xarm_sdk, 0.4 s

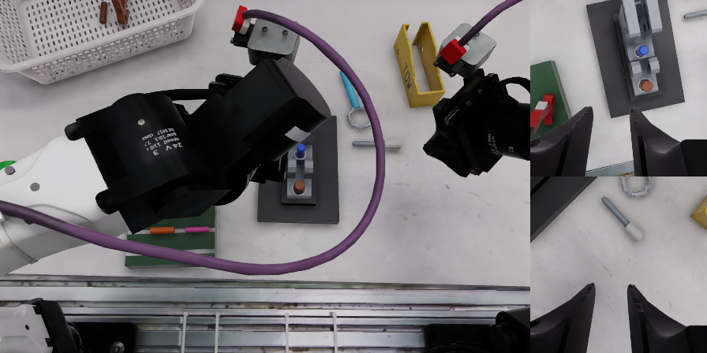R 257 -200 150, 51 49 -71, 70 -71 1, 26. L 230 26 195, 66 -20 -72, -23 -97 6, 31. Camera -3 17 690, 36 1 -93, 1 -100 -1
right.set_servo_cartesian([256.9, -200.4, 150.5, 179.5, -45.1, 45.0])
right.set_gripper_position(262)
left.set_servo_cartesian([230.4, 26.4, 195.4, 175.0, -43.7, -9.7])
left.set_gripper_position(311)

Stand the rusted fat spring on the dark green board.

right.set_servo_cartesian([256.6, -200.4, 150.2, 179.5, -45.0, 45.0])
right.set_gripper_position(258)
left.set_servo_cartesian([223.4, -5.3, 153.3, 179.5, -35.4, -4.1])
left.set_gripper_position(302)
